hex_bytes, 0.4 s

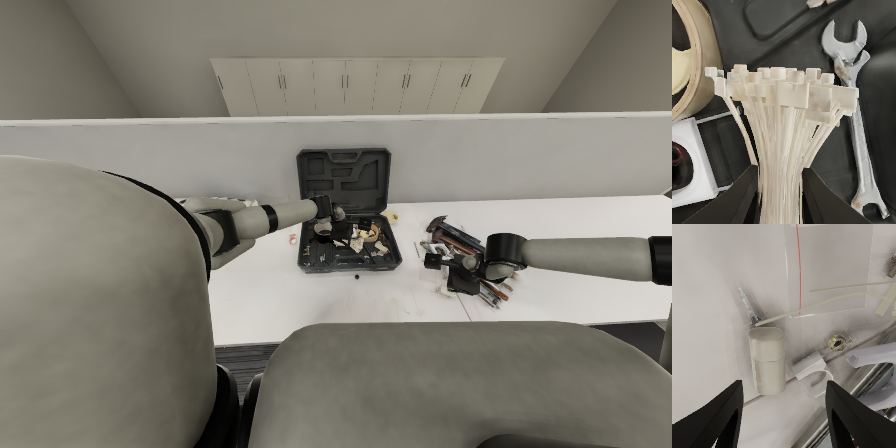R 364 545 285, 6 98 17, 39 -18 90, 45. L 47 559 461, 33 94 0, -20 7 -98, 22. Base. Camera 607, 0 71 71, 100 0 0

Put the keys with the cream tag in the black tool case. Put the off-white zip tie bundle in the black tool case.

7F87F88078008008007CD800800800800800800843800800800
